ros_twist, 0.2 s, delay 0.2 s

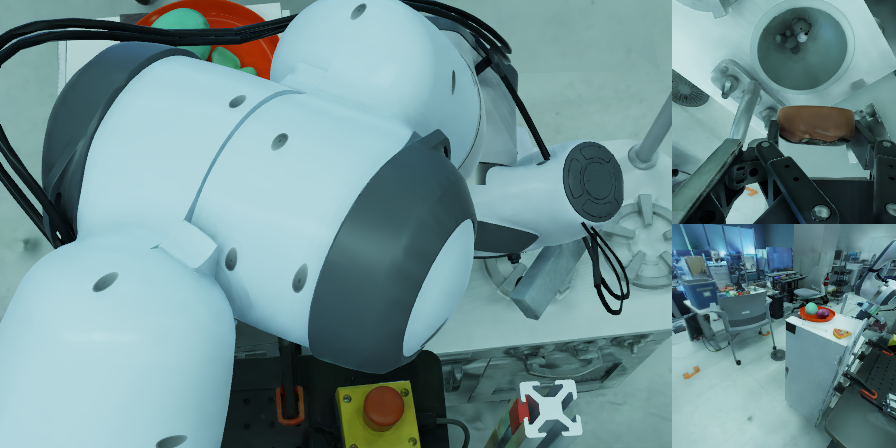R 499 -302 -172, 26 28 -93, -80 60 -5, 59. Camera 64 -173 822, 42 -1 -91, -2 -100 0

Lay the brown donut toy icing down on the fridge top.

twist: {linear: {x: 0.021, y: 0.066, z: 0.260}, angular: {x: -0.30, y: 0.19, z: 0.02}}
gripper: {position: 0.019}
